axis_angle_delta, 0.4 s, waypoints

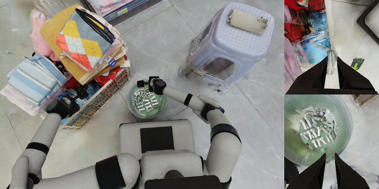R 423 -7 162, 1 9 -100, 100 -5 1, 23. L 287 430 373, -1 0 -100, -82 -57 1, 24. Camera 137 86 1249, 22 -2 -98, -8 -100 0

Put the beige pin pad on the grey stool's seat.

right position: -0.1 1.0 -2.2; rotation: 0.72 -0.67 0.17 0.6; gripper: 2.3
left position: 1.2 1.5 0.3; rotation: -0.29 0.26 0.92 2.4; gripper: 1.9
